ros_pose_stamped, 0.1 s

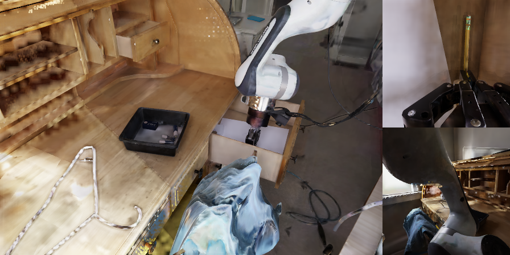R 489 -42 -133, -11 36 -93, -27 89 37, 5. Camera 148 613 525, 55 -58 -60, -73 -69 0
pose: {position: {x: 0.4891, y: -0.0419, z: -0.1329}, orientation: {x: 0.144, y: -0.971, z: -0.189, w: 0.028}}
gripper: {position: 0.0049}

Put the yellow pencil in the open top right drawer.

pose: {position: {x: 0.4860, y: -0.0398, z: -0.1319}, orientation: {x: 0.145, y: -0.970, z: -0.195, w: 0.030}}
gripper: {position: 0.0001}
